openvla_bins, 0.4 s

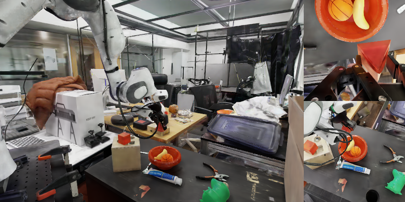R 54 142 878, 32 85 42, -63 -15 76, 45. Camera 525, -2 -98 -21

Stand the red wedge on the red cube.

93 116 121 128 125 128 16
